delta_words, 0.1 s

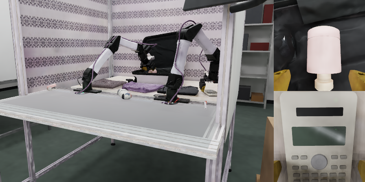R 485 290 1441, 1 96 27, 100 -2 1, 93. L 109 205 1934, 40 77 49, 78 -1 -63, 70. Camera 312, 0 20 98, 100 0 0

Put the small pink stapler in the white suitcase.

R down 6 tipleft 1 close 1 L left 19 up 40 near 15 tipaway 2 ccw 2 close 1
